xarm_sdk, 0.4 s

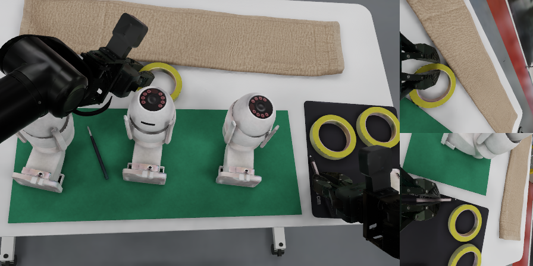R 359 -407 16, 56 11 -82, 20 -98 0, 8. L 617 -14 17, 50 -41 -77, -64 -77 0, 17. Camera 152 -3 851, 35 -15 -93, -5 -99 14
right.set_servo_cartesian([358.6, -406.6, 15.7, -179.9, -35.0, 11.2])
right.set_gripper_position(74)
left.set_servo_cartesian([616.7, -14.0, 16.5, -179.8, -40.1, -39.9])
left.set_gripper_position(146)

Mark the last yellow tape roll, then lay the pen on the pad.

right.set_servo_cartesian([358.8, -409.9, 14.8, -180.2, -35.2, 11.1])
right.set_gripper_position(0)
left.set_servo_cartesian([616.6, -13.1, 17.4, -179.7, -40.1, -39.8])
left.set_gripper_position(0)
